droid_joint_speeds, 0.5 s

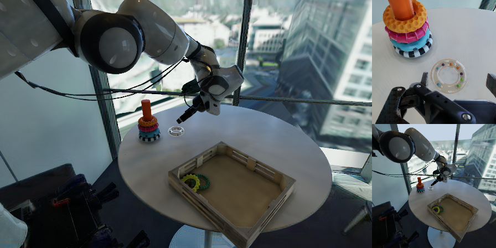R joints -1 64 6 -59 36 100 53, 682 193 92, -31 65 -70, 90 43 0, 87. Camera 195 -445 486, 55 69 -47, 78 -63 0

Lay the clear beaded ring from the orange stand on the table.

[-0.01, 0.00, 0.02, 0.01, -0.02, 0.00, 0.01, 0.00]
